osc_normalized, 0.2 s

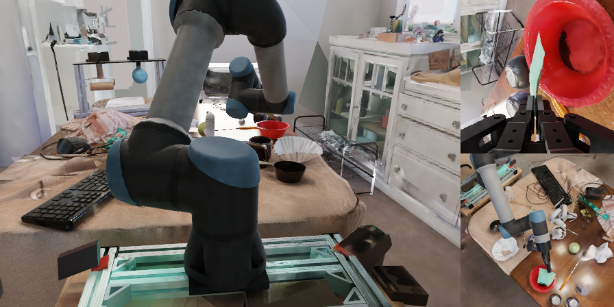R 825 -233 115, 66 -40 -64, -41 52 -75, 2. Camera -559 56 440, 93 -11 -34, -12 -99 0

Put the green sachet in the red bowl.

[-0.052, -0.003, -0.052, 0.057, 0.069, 0.014, 1.00]
